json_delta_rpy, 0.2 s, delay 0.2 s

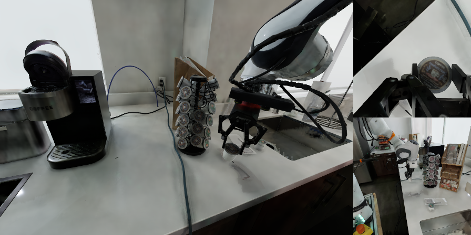R 447 130 152, -9 31 -95, 85 52 9, 50. Camera 266 485 412, 74 -53 -41, -57 -82 4

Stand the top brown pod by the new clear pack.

{"arm": {"position": {"x": -0.6, "y": -0.7, "z": -20.0}, "rotation": {"roll": 1.1, "pitch": 1.2, "yaw": -1.1}, "grip": 0.11}}
